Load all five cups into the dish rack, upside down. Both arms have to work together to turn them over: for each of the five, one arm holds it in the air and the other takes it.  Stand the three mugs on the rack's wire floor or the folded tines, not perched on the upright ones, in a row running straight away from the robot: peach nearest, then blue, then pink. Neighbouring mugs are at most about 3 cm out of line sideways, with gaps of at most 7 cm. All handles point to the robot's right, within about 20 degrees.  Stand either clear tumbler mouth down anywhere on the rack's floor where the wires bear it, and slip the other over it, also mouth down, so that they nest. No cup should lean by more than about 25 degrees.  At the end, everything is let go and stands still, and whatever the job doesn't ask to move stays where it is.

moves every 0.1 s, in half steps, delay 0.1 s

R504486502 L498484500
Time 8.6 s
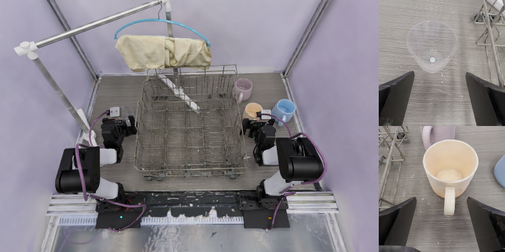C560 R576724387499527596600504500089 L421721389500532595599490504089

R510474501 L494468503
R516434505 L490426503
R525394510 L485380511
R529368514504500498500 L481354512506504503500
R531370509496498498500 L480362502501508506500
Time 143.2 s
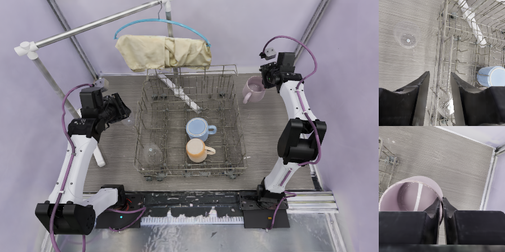C560 R587687420492563577596484523006 L434677376512559580593466511037

R500354450558524503495 L535452537513472483500
R500356454561524505495 L535452535515472483500
R486364459563524511495 L543448534516468481500
R473366464565526514495 L551444536516464477500
R446366485568524522495 L557440535520464474500
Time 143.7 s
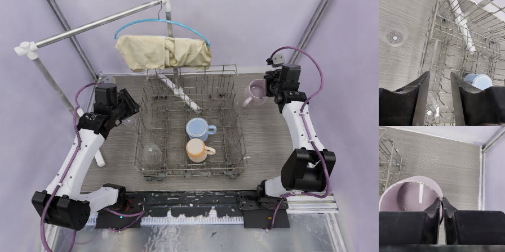C560 R585677405500549587598485509006 L444676379508558581588458522037

R432364500571524528495 L557438535520462472500
R451370518562522523495 L535446529520466478500
R452368524563524527495 L534444527520468478500
R454368524563526531495 L538442523522468476500
R464374519559524529495 L534444521520472480500
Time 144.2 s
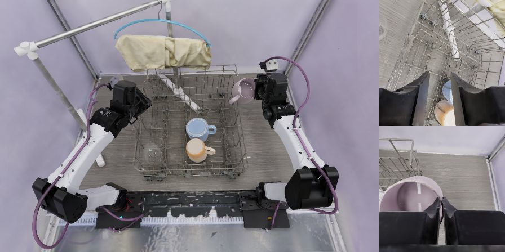C560 R571671402501532595600496501006 L455672382503555584579447532037

R449368514559522535495 L542442519522474478500
R447360515562522539495 L542442517522470476500
R459362514559524537495 L533444515520474478500
R449366508560522543495 L545440510522474476500
R446372505558522549495 L543440510524472474500
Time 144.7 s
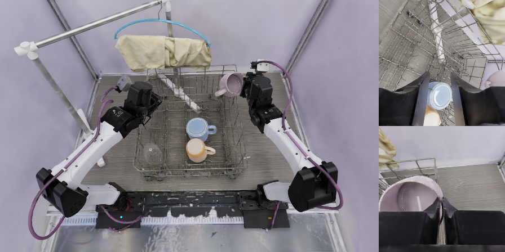C560 R559667404502520598600507496006 L465669383500550587570438536037

R464386505552522544495 L531444509522476478500
R456392502552520548495 L541442505522476476500
R454400500551520554495 L540440501524474472500
R445408491551522562495 L552434496527472468500
R434412484552518568495 L559436487527474466500
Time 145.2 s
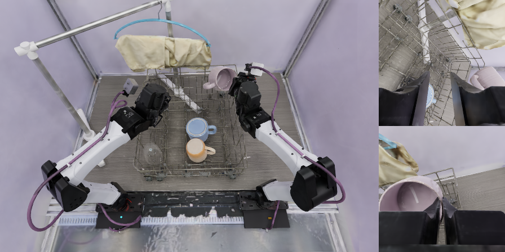C560 R546661403505505600596527494006 L476664382497543590556426537037

R434420478550518574495 L553434485527472464500
R440426477551518578495 L547432486527472464500
R468424483544518567495 L525440492524476472500
R474436480542518565495 L519444490522478474500
R480440478540516563495 L515446491520478476500
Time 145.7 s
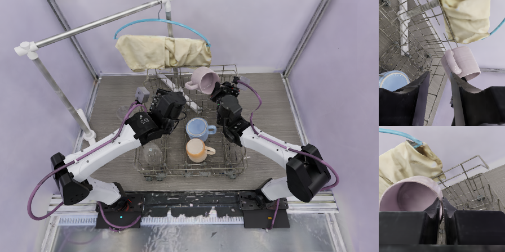C560 R530663399507494600587549496006 L489658378497534594540414533037

R474448472538516565495 L521448486520480476500
R473454470533512559495 L521452486518484478500
R482452473531510556495 L509458489517486483500
R492446477529510552495 L501460494515486485500
R498444480528510550495 L501462494513488489500
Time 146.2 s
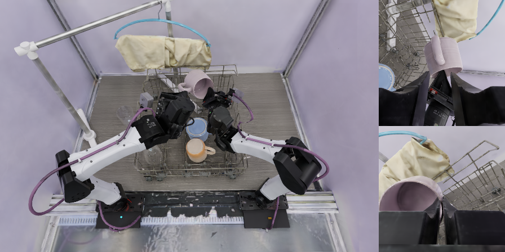C560 R523667395513488598577564498006 L494654375495528596528408528037

R498446482524508546495 L501466494511490491500
R496452482522506542495 L501468494509490493500
R499452486519506535495 L500470498509492493500
R497456486519504533495 L500470496509492493500
R495460486517504533495 L499472494510492495500
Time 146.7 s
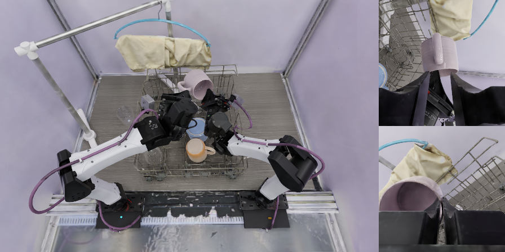C560 R522666393517485597569572499006 L495653374494526596523406526037

R493464485517502533495 L501472492510492495500
R495462486517502531495 L499474494508492495500
R497460490516502527495 L498476498506492497500
R501456494514504525495 L494478501506492497500
R501456494514504525495 L492478499506494499500
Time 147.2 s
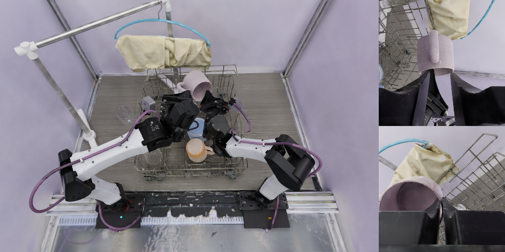C560 R521667391518484597566575500006 L496652374494524597520405525037

R499456494514502523495 L492482497506494501500
R497456494514502523495 L492482497504494502500
R498458496514502521495 L492482499504494502500
R498462498511500517495 L494486499
R500468500509500513495 L494496501
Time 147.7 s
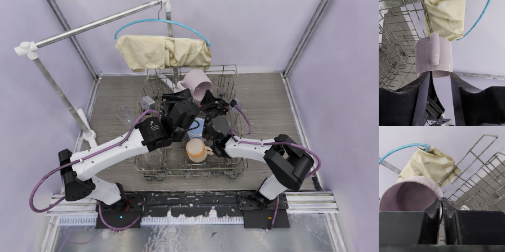C560 R521666391520482596562579502006 L496649374492522597517404523037

R500472502507500509495 L498506498
R498482500 L500508498
R498492500 L502508500
L502504500
R498506500
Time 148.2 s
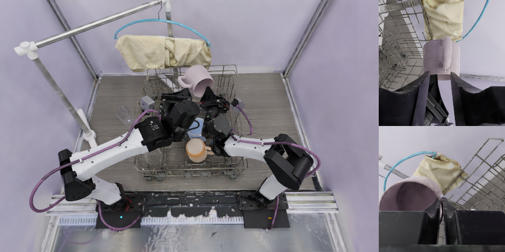C560 R521661391522479595556583505006 L495648374490521597519404523037

R498506500
R498506500
R498506500
R498506500
R498506500
R498506500
R498504500
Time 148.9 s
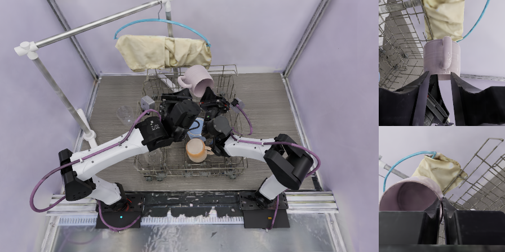C560 R521661391522480595557582505006 L495649374490522597519405523037

hold
hold
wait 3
L503500508498502502500
L505500516496504504500
L507500534495504508500
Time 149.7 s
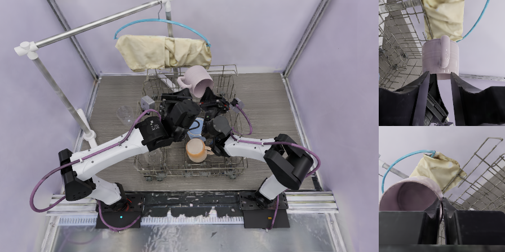C560 R521662391522480596557582504006 L495649374490522597519405523037

L510506543491506515500
L506510542491504515500
L505514536491506515500
L504516528493506515500
L502514528495506512500
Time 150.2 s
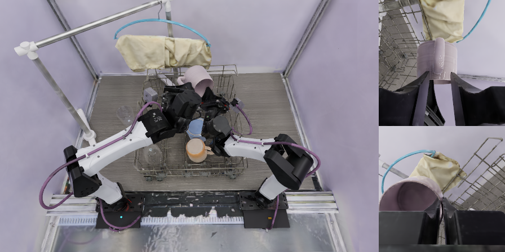C560 R521662391522480596558582504006 L497648380492524597521406526037

L500512524495504510500
L502508522497504508500
L504504522499504506500
L502506522
L502506522
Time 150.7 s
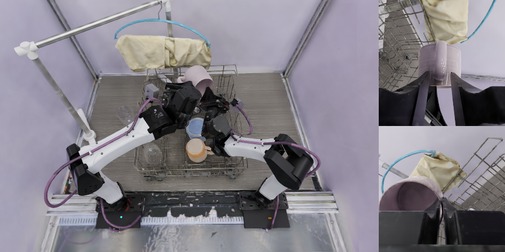C560 R521662391522480596558582504006 L498650383492527596525407528037

L504504520
L504500520
L503498516
L501496514
L501494512
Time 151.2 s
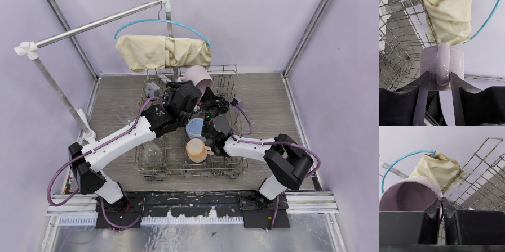C560 R521662391522480596558582504006 L498651385492527596527408529037

L499494510
L499494510
L499494508
L501498506
hold
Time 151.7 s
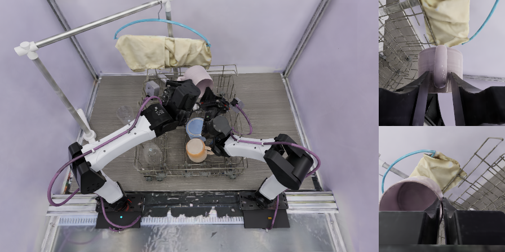C560 R521662391521480596558582504006 L498651386492527596527408528037

hold
hold
hold
hold
L500502498500498500463
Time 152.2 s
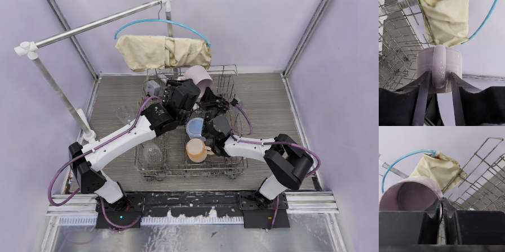C560 R521662391521480596558582504006 L498650386493526596527408527037

L500502498500498500463
L500502498500498498475
L502500498500500498484
L502502498500500498484
L502502498500500498484
L502502500
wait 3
R500500500500500500523
R500500500500500498523
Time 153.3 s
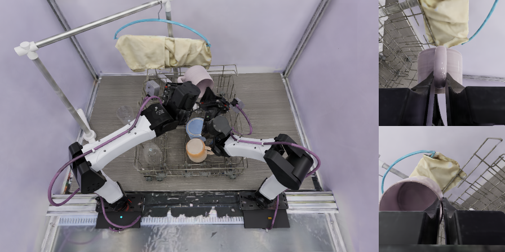C560 R521662391522480595557582504006 L498650386492526596527408527017

R500500500500500498521
R502510502494502495500 L498492498
R502510502496502494500 L496492498
R502510502496502494500 L496492498
R502510502496502494500 L496492498
R500510502496502494500 L496492498
R500510502496502494500 L496492498
R503508490496502496500 L496492498
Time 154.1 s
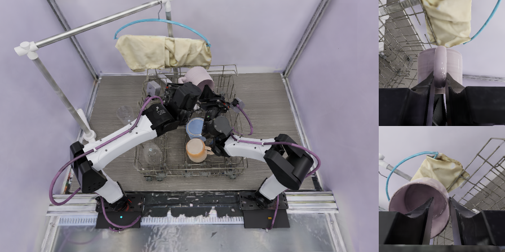C560 R521660391521478595556583506028 L498652387492527596527408528017

R506508477496502496500 L498492498
R507504465496500494500 L496492498
R506500455497498494500 L494492499
R495494466497494488500 L472500506501504506490
R484490481497492484500 L453506512499508512490
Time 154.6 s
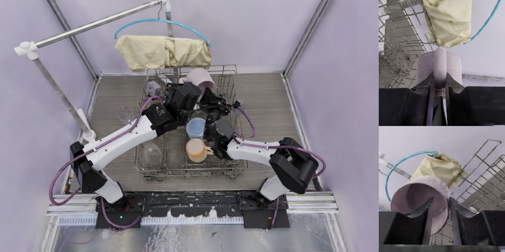C560 R522660386520479596558581505029 L498652386493527596527408528017

R472490504496488480500 L429514516500514520490
R468488523496486476500 L415518517500518528490
R463494533494486472500 L423498515504522522490
R466504543491486469500 L428476508513526517490
R468516549487486465500 L434458506521530514490
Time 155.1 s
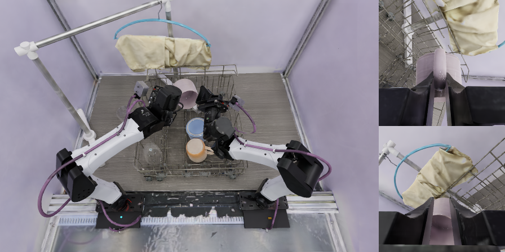C560 R516654386509477597563577512029 L482664388492535594547418534017

R472524549487488465500 L444456505525530510490
R466528551483484463500 L444458501528530518490
R462534553481480462500 L448462498532534521490
R470540547481486467500 L470458499529528516490
R472546549479484468500 L484456495532530519490
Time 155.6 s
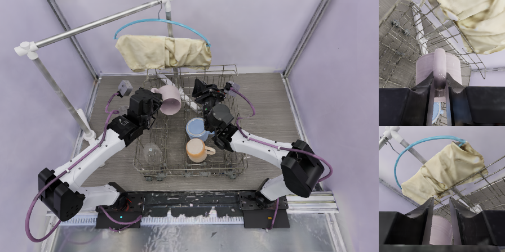C560 R511651391496479598570569517029 L467668387499533595562426526017

R470556549475482466500 L500448496536532521490
R472554553473480464500 L509452493538534527490
R476552552471478466500 L511454489539534531490
R480556544467476469509 L515450491541532533490
R483564540465476469509 L517446490543532534490
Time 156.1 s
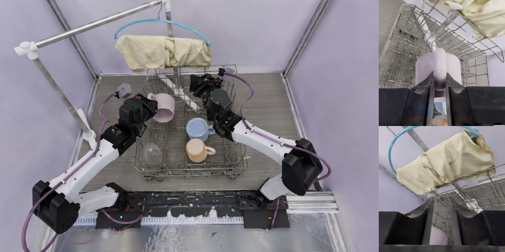C560 R506651398479490597578558523030 L463673383510528595581441509017

R489568533461476471506 L519446490545530534490
R492568529462476475500 L525444488547530534490
R498568522460476477500 L533440487549528534490
R504566518458476479500 L545438484549528534490
R507564509456478482500 L553432481551528534490
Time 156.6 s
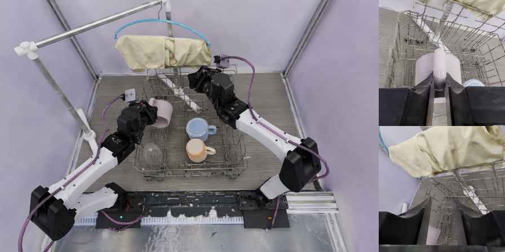C560 R505654401464507593581552527037 L462677380518522596592463492017

R510560505457478486500 L550432480553526534490
R514558497455480488500 L546430478553522534490
R517558492455480490500 L540430476555518533490
R521554488453482492500 L536426481557514531490
R523550484453482492500 L535424483557512529490
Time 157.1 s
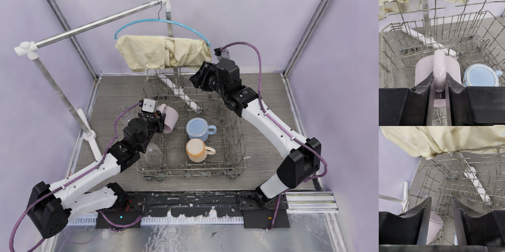C560 R506656399449530581579554530037 L473679373534513593594496467017

R524544478453482494500 L535420487557510529490
R526540474453484496500 L537418489559508529490
R527538466452484500500 L541420488559506529490
R527534464450486502500 L543430488557506531490
R529528461450486504500 L543434486555504531490
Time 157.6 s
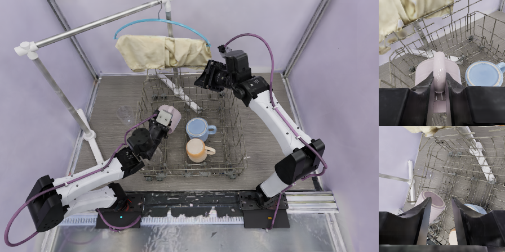C560 R510656392439546565575560528037 L480674368542500591588527460017

R527522460450486504500 L543432484555502531490
R528518455450488506500 L547422490557502529490
R528514451451488508500 L554416493559500529490
R528508447451490510500 L562410503559500529490
R526504448449490510500 L571400506561498527490
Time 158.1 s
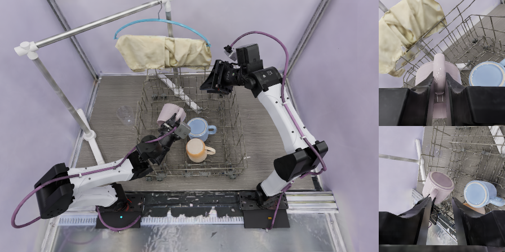C560 R514653383431554548569569522037 L489672366547492588576554464017

R517510466460494507500 L553396506549500514490
R516510471462496507500 L552386504551500506490
R516512475464496507500 L548388500548500502490
R516506479466498507500 L554396499547500504490
R513506493474500504500 L546412496538502503490
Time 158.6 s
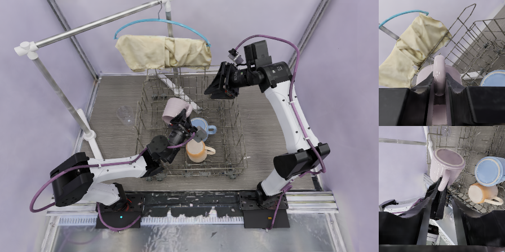C560 R518648373424556532562578511037 L499667368550484585562575478017

R512512497476500504500 L536420495534500501490
R510516501476502502500 L532420495532500499490
R510518505478502502500 L536422495532500497490
R511514507480502502500 L536428493530502497490
R509514507482502502500 L531432491530502497490
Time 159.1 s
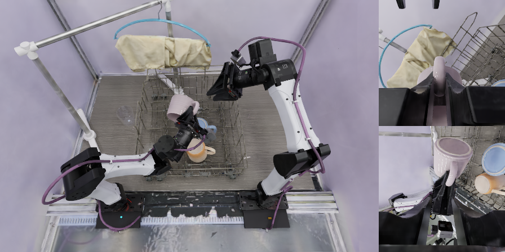C560 R519646369421555526558581506037 L505664368551479583556582487017

R509516511484504499500 L525434492526502496490
R509518511484504499500 L525432492526502496490
R509516513484504499500 L529432491526502496490
R507516515486504499500 L525434492524502494490
R508518519488504499500 L521440492521504492490
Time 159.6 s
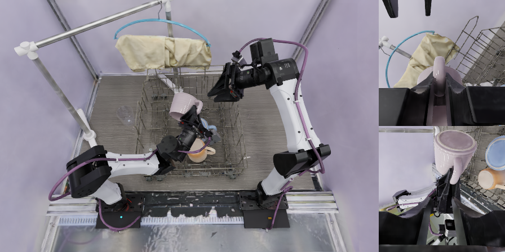C560 R520644367419555523557582504037 L508663368551476582552585492017

R506522520488504499500 L515442493519504492490
R506524522490504497500 L511442493517504490490
R506524524490506497500 L513444493517504490490
R506524524490506497500 L513446493517504490490
R506522522490504497500 L511450493515504491490
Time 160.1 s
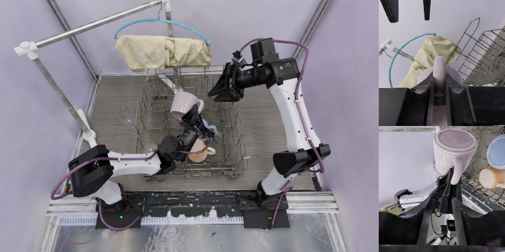C560 R520644367419555522556583502037 L509661368551474582552585495017

R503516514494504499500 L509464493511506493490
R503506506 L507480493508506495490
L508494495504506500490
R502496498 L508500497
R502496498 L506506499
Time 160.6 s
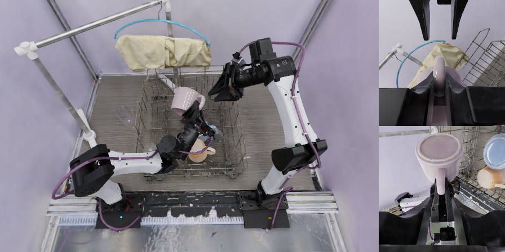C560 R520647370420556521557582497037 L509654367551466579556583500017

R502496498 L504506500
R502496498 L502506502
R502498498 L500506502
L500506502
L500506502
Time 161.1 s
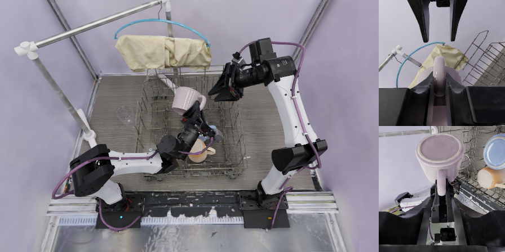C560 R520647369420556521557582497037 L510654367552466578556583500017

L500506502
L500506502
L500506502
L500506502
L500504500
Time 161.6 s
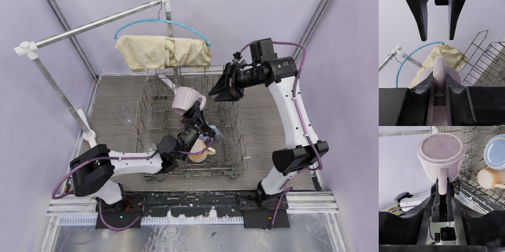C560 R521647369420556522557582498037 L510655367552466578555583499017

hold
hold
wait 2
R498500502498498500500 L498498502502502500490
R498500504498496504500 L500494504506506503490
R497498508499492508500 L500490504513516511490
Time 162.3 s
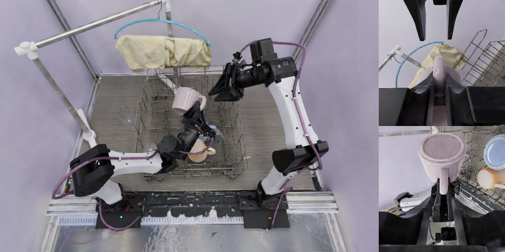C560 R521647369420556522557582498037 L510655367553467578554584499017

R495496510497488514500 L502484504521526516490
R493494513498482518500 L496484502526532522490
R489494515498480522500 L492484495530534524490
R489490511500480520500 L490484483528528520490
R490486505502482518500 L494480476523524514490
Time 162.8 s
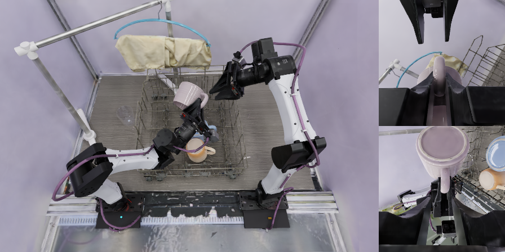C560 R521647372416552518552585498037 L512655370566466567546589499017

R490484501503486516500 L494482476519514508490
R492484499503488512500 L488484481514508505490
R492488499501490510500 L479484490510500501490
R494490499503492508500 L475484494510498499490
R494492501501492506500 L472482496508494497490
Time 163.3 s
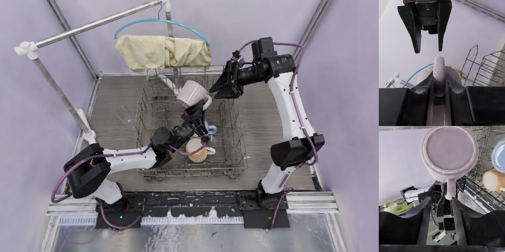C560 R521646372413548515548588500037 L515655367575467557542591499017

R496494500500494504500 L474480498508494497490
R496496500 L480480498506496496490
R500502496 L488486499504496496490
R499502494 L494496501
R500500496
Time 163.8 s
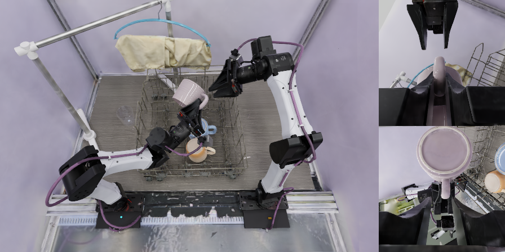C560 R520645373412545513546589503037 L511652367574465557542591502017

hold
hold
hold
L502504502
L504506502
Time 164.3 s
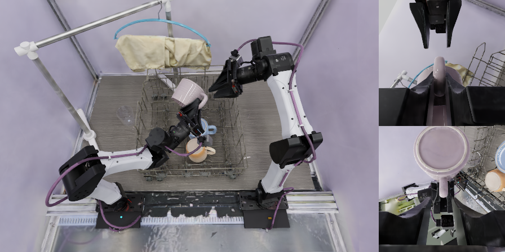C560 R520645372412545512546589502037 L511651367573463558543590503017

L504508502
L506508501
L506508501
R494506503500500502500 L506508501
R488510503 L504508502
R474520506502498504500 L504508502
R464528507503496506500 L504504500
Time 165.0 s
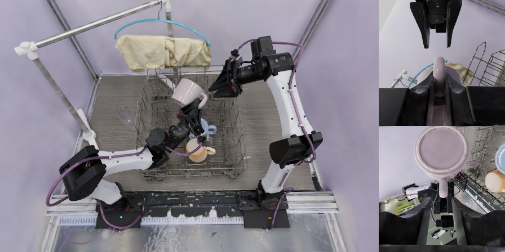C560 R520646373412545512545589502037 L510652367573463558543590503017

R466520501504496506500
R464508497506496505500
R470496497508498505500
R471496494508498505500
R477496492508498503500
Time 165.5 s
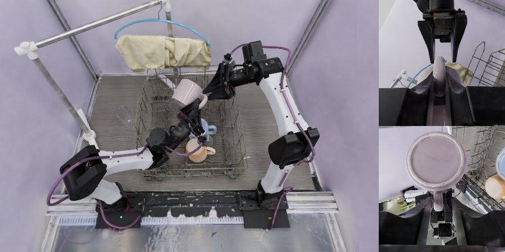C560 R515652375411544510544590501037 L511652367573464558542590503017

R481498492506500501500
R481498492506500501500
R479500492
R481502492
R483500493
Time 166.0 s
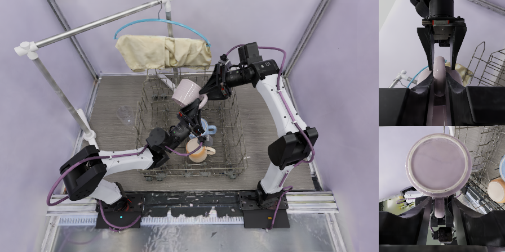C560 R511652375410542509542591502037 L511652367573464558542590503017

R486500495506502497500
R490500495506502497500
R491500493506502497500
R494500495506502497500
R494500495506504497500
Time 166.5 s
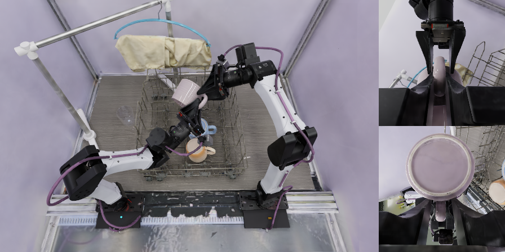C560 R510653375410542509542591502037 L511652367573464559542590503017

R496500494506504497500
R496500494506504497500
R496498496
hold
hold
hold
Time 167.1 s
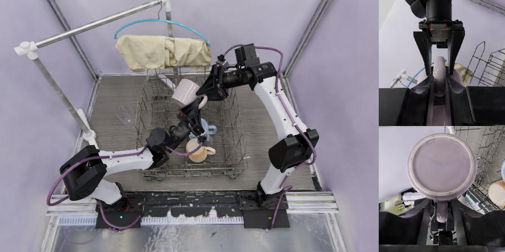C560 R509652374410542511543590504037 L511652367572464559543590503017

hold
hold
R500502500500498500463
R500502500498498500463
R500500500500498500476
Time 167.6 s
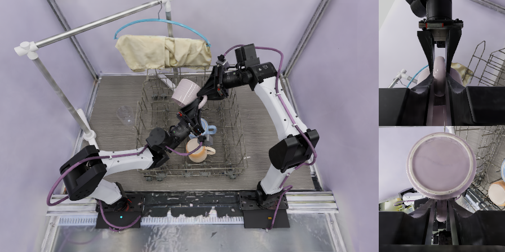C560 R509653374410543511543590504020 L510652367572464559543590503017

R500500500500498502485
R500500500500498502485
R500500500500498502485
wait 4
L502500498500502500522
L502500498500502500522
L502500498500502500520
R500494500 L499508506
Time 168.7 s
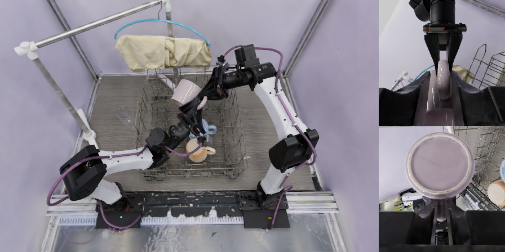C560 R509653374411543511544590503015 L511651366573462556544590504037

R498492500 L497516510494494504500
R498492500 L497516508496494504500
R498492502 L497514508496494504500
R498492500 L497514508496496504500
R498492500 L499514508496496504500
R498492500 L492518499496496504500
R498492500 L483522489496496504500
R500492502 L465530471494496504500
R500494502 L450542452492498505500
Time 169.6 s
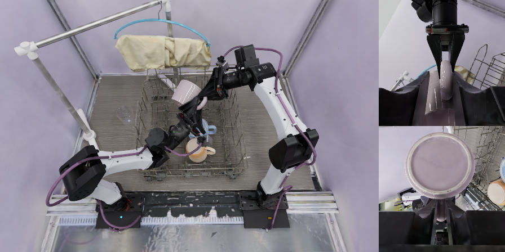C560 R509654374411543511544590503015 L510651366573462557544590504038

R500498504508498499490 L434554455483494510500
R501502506512496499490 L425562468473492512500
R501504506512496497490 L443556487475490512500
R505512512520494496490 L444574503467490515500
R505516514524492494490 L449600514458488522500
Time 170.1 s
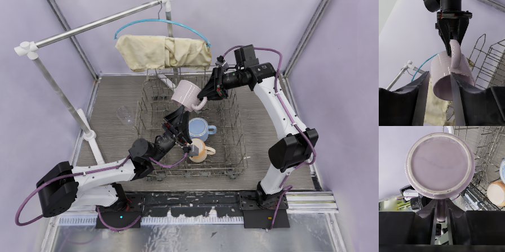C560 R509654374410543510544590505015 L497651357571465561544590501038

R507516513526492494490 L453612518454490524500
R507520515530490493490 L445604537452488522500
R510524519532488493490 L443596557451486518500
R510524519531488491490 L451596562452486520500
R510528519531488491490 L455582562451490514500
